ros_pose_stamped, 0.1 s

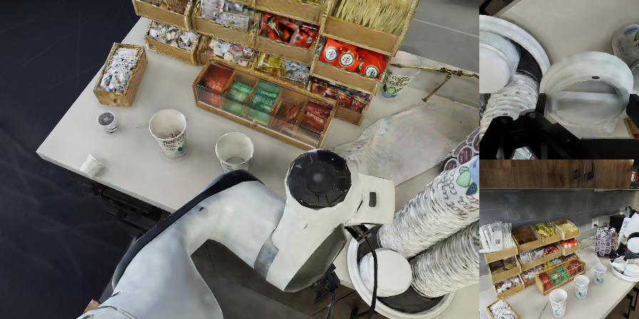R 506 -135 167, 35 -17 -92, 47 88 1, 82. Camera 196 -82 848, 41 22 -88, 46 -89 0
pose: {position: {x: 0.5057, y: -0.1351, z: 0.1671}, orientation: {x: 0.240, y: 0.950, z: -0.041, w: 0.194}}
gripper: {position: 0.0824}

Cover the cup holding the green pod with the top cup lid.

pose: {position: {x: 0.5320, y: -0.1032, z: 0.1703}, orientation: {x: 0.247, y: 0.950, z: -0.050, w: 0.184}}
gripper: {position: 0.0426}
